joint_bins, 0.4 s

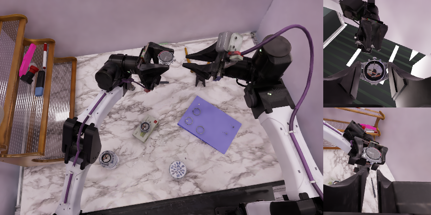R joints 6 91 90 2 -65 -19, 413 -109 403, 32 95 1, 90 -30 33, 18. L joints -23 147 129 84 77 111, 435 -54 374, -30 -93 19, 95 -32 -7, 50. Camera 74 -24 891, 39 -1 -92, -6 -100 -1

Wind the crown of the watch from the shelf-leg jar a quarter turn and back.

128 128 128 128 129 128 54 128 129 129 128 128 128 23
